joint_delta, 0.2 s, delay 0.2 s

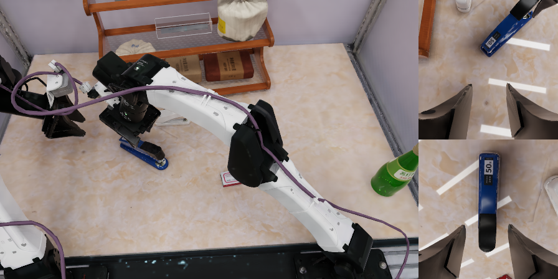R joints 54 148 150 -67 0 -3, 330 146 99, 23 35 -91, 83 -56 0, 54. L joints 17 112 85 -74 57 101, 357 286 120, 13 -83 -54, -98 -18 4, 44. Camera -128 -8 745, 56 -3 -83, -6 -100 0

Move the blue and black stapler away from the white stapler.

R497475289704504513501 L507475476525513484499
